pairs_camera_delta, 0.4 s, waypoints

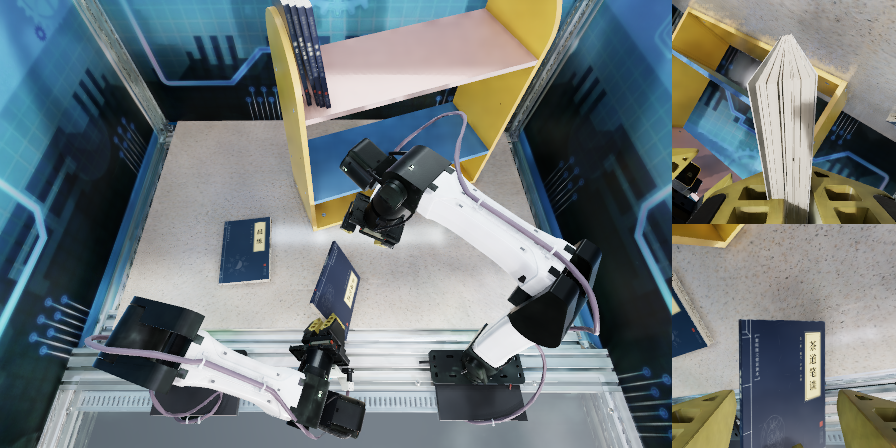R 57 23 711, -22 39 89, 92 40 5, 51. L -13 194 718, 24 -62 75, -85 23 47, 8. Camera 849, -1 -50 -86

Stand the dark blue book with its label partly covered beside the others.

R: position x=+4 y=-6 z=-2 rotation rx=+1.4 ry=+0.9 rz=+0.6 grip=-1 | L: position x=+2 y=-10 z=-15 rotation rx=+3.6 ry=-1.3 rz=+2.1 grip=-8
